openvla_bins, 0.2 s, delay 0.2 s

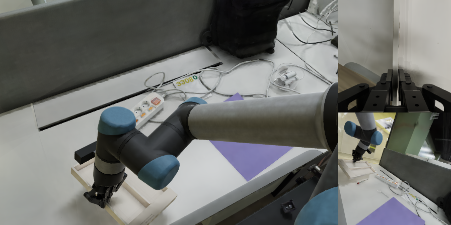R -179 242 696, -24 79 56, 61 -33 72, 6. Camera 853, 0 -61 -80

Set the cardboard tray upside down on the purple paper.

163 103 132 107 115 144 0
